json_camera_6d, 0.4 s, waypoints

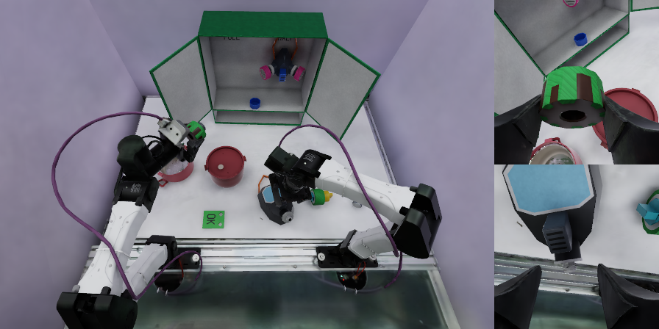R 138 123 768, -4 31 95, 98 -17 10, 62. L -163 -93 686, 61 -66 43, 75 66 -4, 62. Camera 850, 0 -49 -87
{"right": {"position": [0.138, 0.123, 0.768], "rotation": [-0.192, -0.934, 0.301, 0.981, -0.171, 0.095], "gripper": 0.062}, "left": {"position": [-0.163, -0.093, 0.686], "rotation": [0.256, -0.350, -0.901, 0.750, 0.660, -0.043], "gripper": 0.062}}

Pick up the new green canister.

{"right": {"position": [0.175, 0.098, 0.757], "rotation": [0.339, -0.909, 0.242, 0.938, 0.307, -0.162], "gripper": 0.076}, "left": {"position": [-0.124, 0.002, 0.722], "rotation": [0.658, -0.348, -0.668, 0.407, 0.911, -0.074], "gripper": 0.022}}
